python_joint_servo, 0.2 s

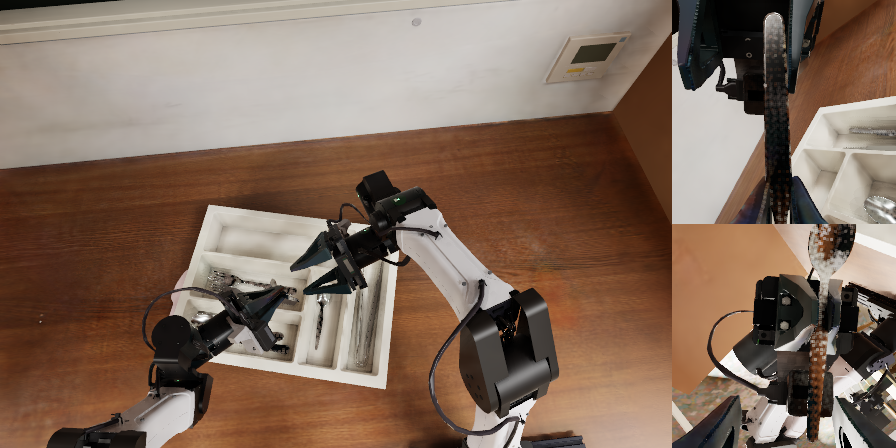R joints 18 112 90 -65 -76 44, 310 23 229, -28 93 -23, -59 -36 -72, 46. L joints -9 86 18 64 51 46, 306 71 180, 51 -86 -5, -65 -35 -67, 10. Camera 59 -16 917, 45 -3 -89, -10 -99 -2
right.servo_j([0.315, 1.949, 1.569, -1.137, -1.333, 0.776])
right.gripper.move(0.046)
left.servo_j([-0.155, 1.495, 0.311, 1.122, 0.884, 0.804])
left.gripper.move(0.010)

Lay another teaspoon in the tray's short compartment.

right.servo_j([0.357, 1.891, 1.500, -1.011, -1.342, 0.935])
right.gripper.move(0.047)
left.servo_j([-0.163, 1.476, 0.346, 1.119, 0.876, 0.809])
left.gripper.move(0.000)
